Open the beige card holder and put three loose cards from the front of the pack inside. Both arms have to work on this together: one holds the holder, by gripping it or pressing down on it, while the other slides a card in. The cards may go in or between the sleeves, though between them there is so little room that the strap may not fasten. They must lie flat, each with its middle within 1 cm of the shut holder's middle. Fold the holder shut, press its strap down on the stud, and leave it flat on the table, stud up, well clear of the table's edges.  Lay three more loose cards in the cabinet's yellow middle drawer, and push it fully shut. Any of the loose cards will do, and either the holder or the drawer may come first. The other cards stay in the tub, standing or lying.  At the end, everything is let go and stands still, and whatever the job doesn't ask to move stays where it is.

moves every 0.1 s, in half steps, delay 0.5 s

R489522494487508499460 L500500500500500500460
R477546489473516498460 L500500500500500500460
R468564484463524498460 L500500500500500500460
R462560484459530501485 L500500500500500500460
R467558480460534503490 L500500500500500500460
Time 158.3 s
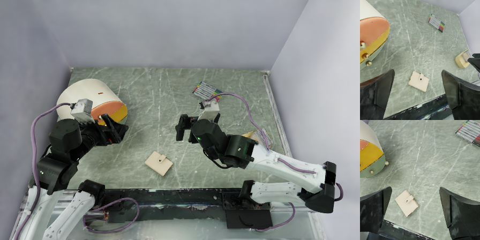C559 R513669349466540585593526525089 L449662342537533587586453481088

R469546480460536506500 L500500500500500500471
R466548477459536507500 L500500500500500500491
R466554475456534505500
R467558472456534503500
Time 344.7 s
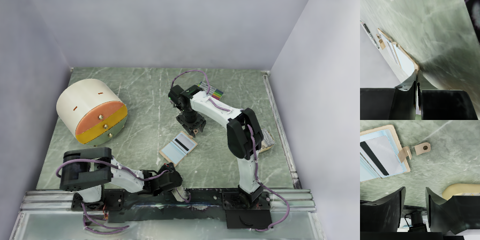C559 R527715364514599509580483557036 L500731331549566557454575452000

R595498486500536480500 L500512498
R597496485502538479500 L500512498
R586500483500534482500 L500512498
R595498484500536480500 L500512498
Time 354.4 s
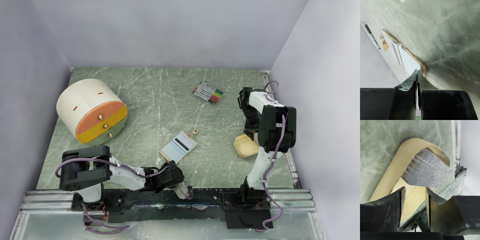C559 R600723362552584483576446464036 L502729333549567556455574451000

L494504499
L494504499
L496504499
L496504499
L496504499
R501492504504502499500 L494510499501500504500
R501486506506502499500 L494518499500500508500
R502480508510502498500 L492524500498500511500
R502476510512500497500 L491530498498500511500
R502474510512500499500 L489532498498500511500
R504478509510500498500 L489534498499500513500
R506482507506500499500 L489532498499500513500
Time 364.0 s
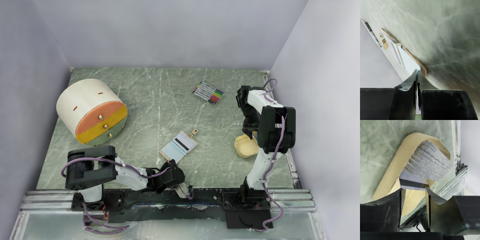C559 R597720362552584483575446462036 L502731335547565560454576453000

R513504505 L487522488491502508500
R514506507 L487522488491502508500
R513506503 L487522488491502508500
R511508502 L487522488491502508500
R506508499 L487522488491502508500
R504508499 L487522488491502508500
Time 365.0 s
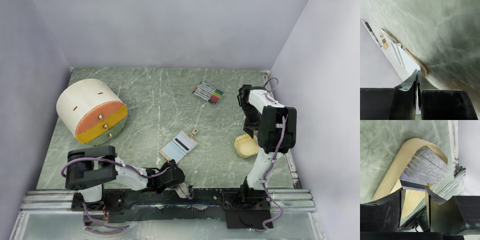C559 R599720363552584485576446463036 L502731335547565560454576453000

R502508498 L487522488491502508500
R500506498 L487522488491502508500
L487522488491502508500
L487522488491502508500
L487522488491502508500
L487522488491502508500
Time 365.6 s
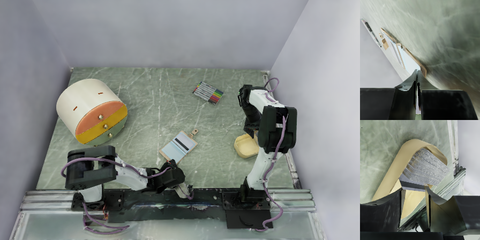C559 R599720363552584485575446462036 L502731335547565560454576453000

R500502498497486505492 L487522488491502508500
R499502496495472507492 L487522488491502508500
R496504493494460511484 L487522488491502508500
R495504487495454513487 L487522488491502508500
R492500490498452517490 L487522488491502508500
R490498494500450520500 L487522488491502508500
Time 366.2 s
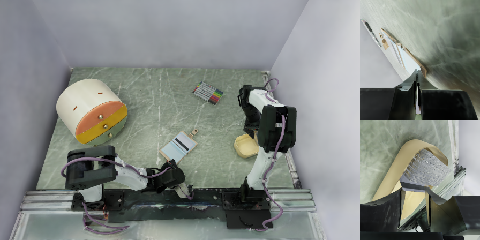C559 R599721363552584484576446463035 L502731335547565560454576453000

R487502497501450522500 L487522488491502508500
R485506495499448523500 L487522488491502508500
R483508498499448523500 L487522488491502508500
R483508496499446523500 L487522488491502508500
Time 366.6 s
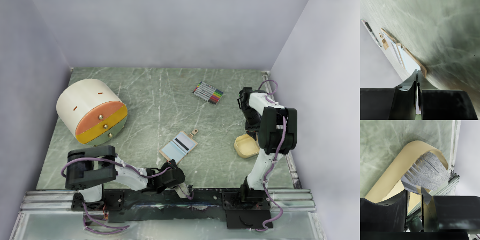C559 R600722362552585488582447478017 L502731335547565560454576453000

R483508496499446523500 L487522488491502508500
R485508495499446523500 L487522488491502508500
R485508497499448523500 L487522488491502508500
R485510497499448523500 L487522488491502508500
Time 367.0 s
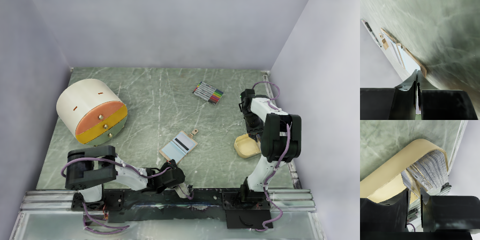C559 R600722361547588497588453499016 L502731335547565560454576453000

R485508499500460518500 L487522488491502508500
R486506501501474516500 L487522488491502508500
R486506503503486512500 L487522488491502508500
R486506501504492509500 L487522488491502508500
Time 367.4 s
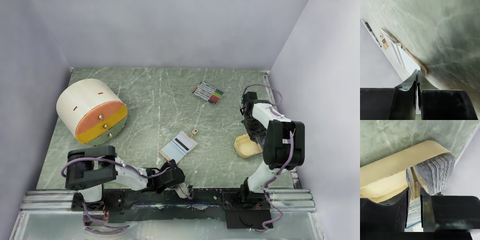C559 R599723359540592505589460522016 L502731335547565560454576453000

R485506499504494509500 L487522488491502508500
R487506499504496509500 L487522488491502508500
R487504497504498507500 L487522488491502508500
R492500500503500505500 L487522488491502508500
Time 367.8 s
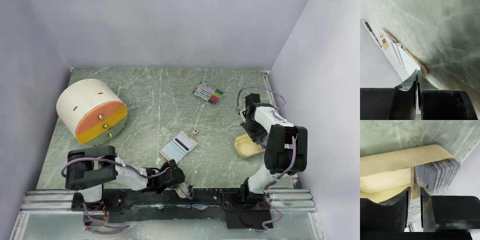C559 R599723359534594509586465538016 L502731335547565560454576453000

R496500499 L487522488491502508500
L487522488491502508500
L487522488491502508500
L487522488491502508500
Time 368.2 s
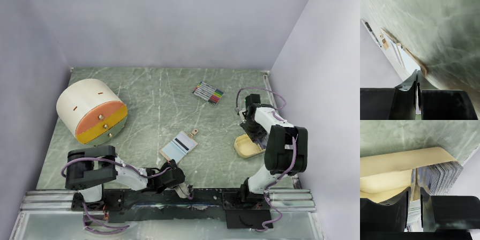C559 R598724359531594510586467540016 L502731335547565560454576453000

L487522488491502508500
L487522488491502508500
L487522488491502508500
R502500500500500500493 L487522488491502508500
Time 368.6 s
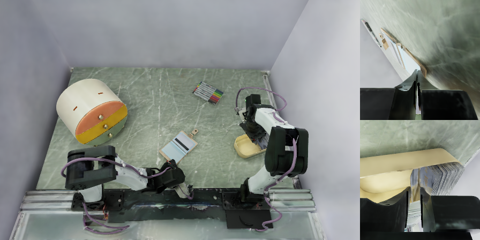C559 R597724359529595512586469540016 L502731335547565560454576453000

R502500500500500500493 L487522488491502508500
R502500500500500500490 L487522488491502508500
R500500500500500500492 L487522488491502508500
R500500500500500500494 L487522488491502508500
L487522488491502508500
L487522488491502508500
L487522488491502508500
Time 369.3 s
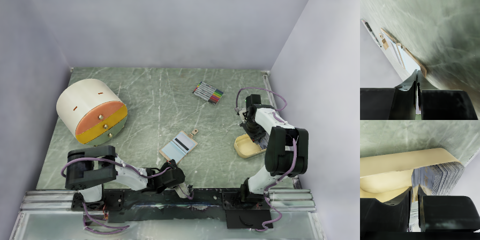C559 R598724359529595512586469540008 L502731335547565560454576453000

L487522488491502508500
L487522488491502508500
L487522488491502508500
L487522488491502508500
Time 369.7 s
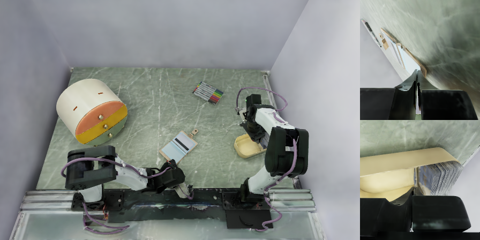C559 R598723359530595512586468539000 L502731335547565560454576453000

R491484498 L487522488491502508500
R485466497 L487522488491502508500
R483438496 L487522488491502508500
R482412500 L487522488491502508500
R475392505502500500500 L487522488491502508500
R468388505502498500500 L487522488491502508500
R444420506495492505500 L487522488491502508500
R426452508490490508500 L487522488491502508500
R410478511486488513500 L487522488491502508500
R432492508488492509500 L487522488491502508500
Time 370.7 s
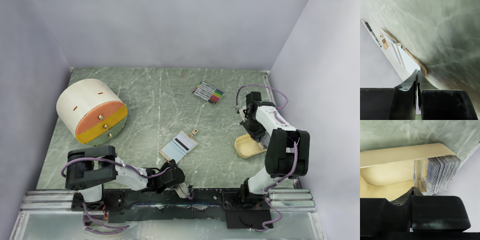C559 R596717359528595511587470540000 L502731335547565560454576453000

R431496511488492511500 L487522488491502508500
R428492516488492511500 L487522488491502508500
R411490525488488513500 L487522488491502508500
R429492521492490510500 L487522488491502508500
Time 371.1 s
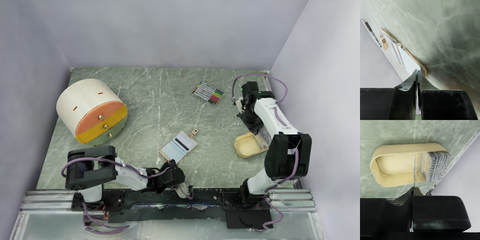C559 R588706362525596513585472545001 L502731335547565560454576453000

R430494515490492510500 L487522488491502508500
R427492514490492512500 L487522488491502508500
R411490523488488513500 L487522488491502508500
R424494518492490510500 L487522488491502508500
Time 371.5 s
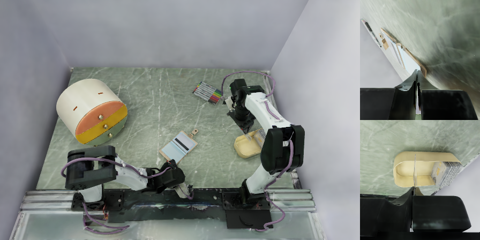C559 R577707364519598508583480552001 L502731335547565560454576453000

R426494516490490510500 L487522488491502508500
R427494512488490513500 L487522488491502508500
R412490521488488513500 L487522488491502508500
R427494514490490510500 L487522488491502508500
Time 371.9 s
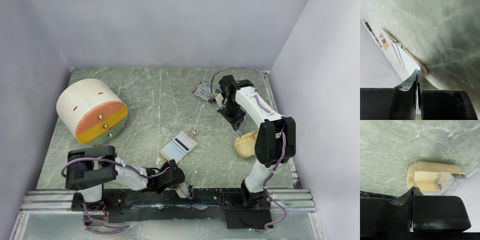C559 R566707367513599505581487558001 L502731335547565560454576453000

R424494510488490511500 L487522488491502508500
R424494508486490511500 L487522488491502508500
R412492517486486513500 L487522488491502508500
R426494510488488511500 L487522488491502508500
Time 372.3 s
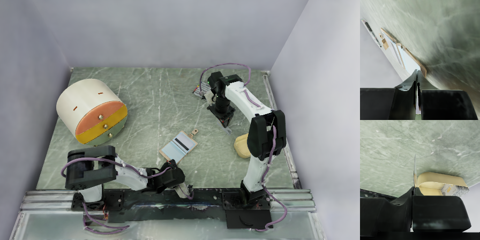C559 R556708370507600502578493562001 L502731335547565560454576453000

R426502500483488514500 L487522488491502508500
R426504498477488517500 L487522488491502508500
R429504501479488519500 L487522488491502508500
R436520487471488525500 L487522488491502508500
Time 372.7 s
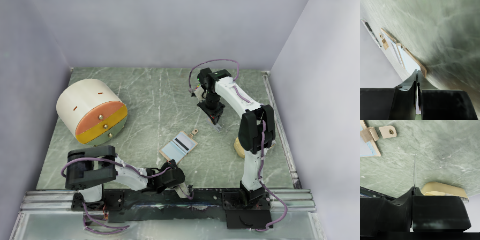C559 R545708374501600498574500567001 L502731335547565560454575453000

R451528470465490528500 L487522488491502508500
R467518472470492523500 L487522488491502508500
R472518475473494524500 L487522488491502508500
R478514482474496524500 L487522488491502508500
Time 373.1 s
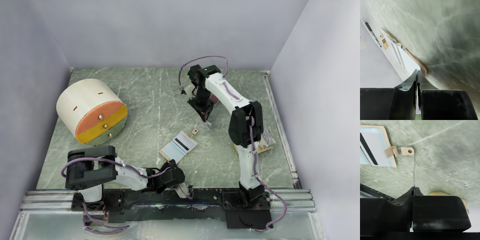C559 R532709378493599492569511571001 L502731335547565560454575453000

R483514485475498526500 L487522488491502508500
R485512487478498521500 L487522488491502508500
R487510486479498519500 L487522488491502508500
R486506485481496518500 L487522488491502508500
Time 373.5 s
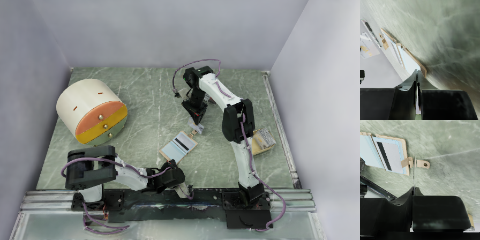C559 R525715376483596478565528571001 L502731335547565560454575453000

R486508485481496518500 L487522488491502508500
R489510486481498516500 L487522488491502508500
R489510486479498517500 L487522488491502508500
R491504488482498512500 L487522488491502508500
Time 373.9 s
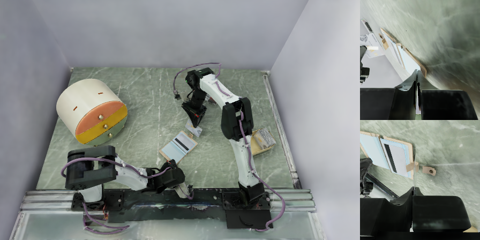C559 R523718374474591469561541568001 L502731335547565560454575453000

R494498489488498509500 L487522488491502508500
R494490493493498508500 L487522488491502508500
R495486495495498505500 L487522488491502508500
R495486495495500505500 L487522488491502508500
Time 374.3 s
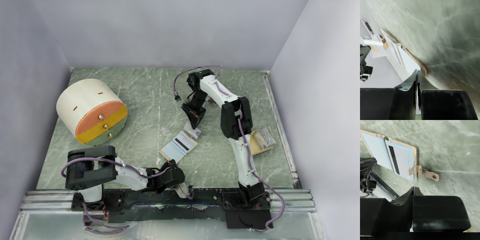C559 R522720373468587463558549565001 L502731335547565560454575453000

R497486495495500505500 L487522488491502508500
R497490497 L487522488491502508500
R499494496 L487522488491502508500
L487522488491502508500
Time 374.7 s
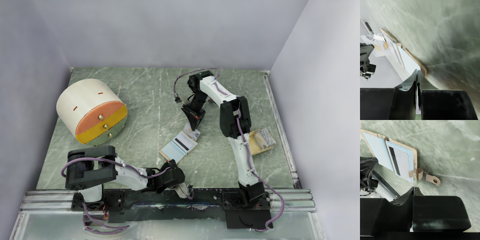C559 R521722372466585459556553563001 L502731335547565560454575453000

L487522488491502508500
L487522488491502508500
L487522488491502508500
L487522488491502508500
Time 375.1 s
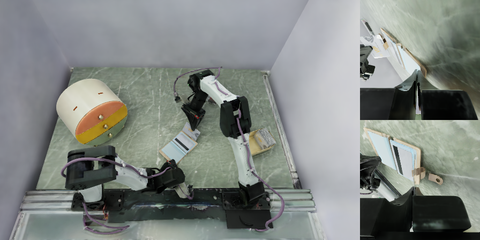C559 R521720372464583458555555562001 L502731335547565560454575453000

L487522488491502508500
L487522488491502508500
R495500497 L487522488491502508500
R492500491 L487522488491502508500
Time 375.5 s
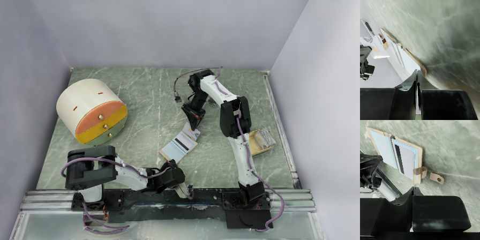C559 R521720372464583457555556562001 L502731335547565560454575453000

R490500490 L487522488491502508500
R490504490 L487522488491502508500
R494508491500500498500 L487522488491502508500
R494510491497500497500 L487522488491502508500
R494512491 L487522488491502508500
R494512491 L487522488491502508500
R494512491 L487522488491502508500
R494512491 L487522488491502508500
R494512491 L487522488491502508500
